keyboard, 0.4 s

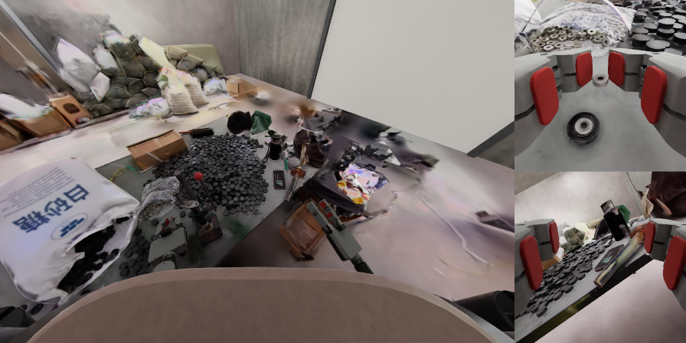R 310 691 378, -39 -10 92, 76 53 38, 106. L -501 782 339, -49 38 79, 86 4 51, 20. Base. Camera 823, -1 75 66, 100 1 0

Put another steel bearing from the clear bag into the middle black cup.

L> d56 r3 s83 k8 l5 x1
